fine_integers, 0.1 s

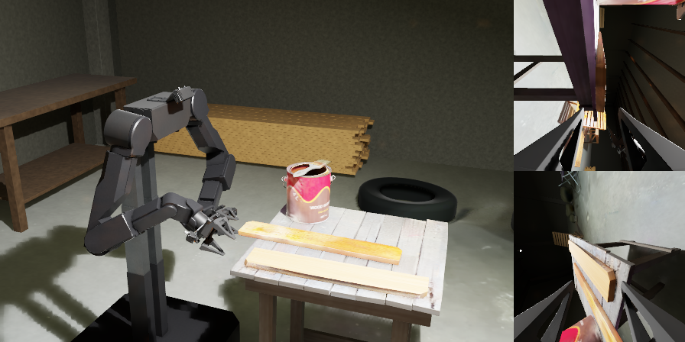R 466 -215 87, 86 -6 -51, -51 -4 -86, 71. L 373 58 15, 96 -28 0, 0 1 100, 51. Base. Camera 1118 -1585 888, -35 87 -34, 93 37 0
46567,-21522,8725,-16126,16123,-9860,7120,37268,5776,1487,13241,9963,9894,5111,0,0,0

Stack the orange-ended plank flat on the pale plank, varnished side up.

46569,-24756,9369,-16003,15605,-10034,7146,37277,5761,1510,13215,9945,9907,5095,0,6,5
